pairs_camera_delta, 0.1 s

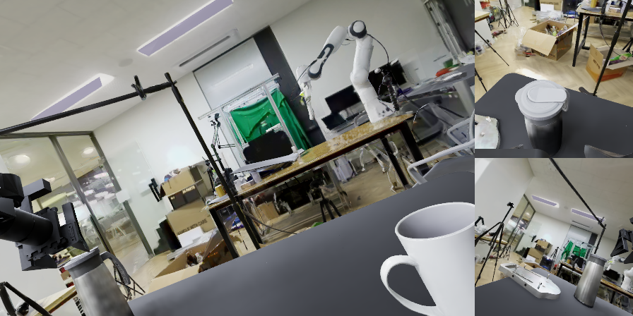R -382 226 661, 7 43 90, 89 -44 14, 74. Camera 283, -45 -90 0

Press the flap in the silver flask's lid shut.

position x=-16 y=-36 z=-9 rotation rx=+3.6 ry=-1.8 rz=+0.6
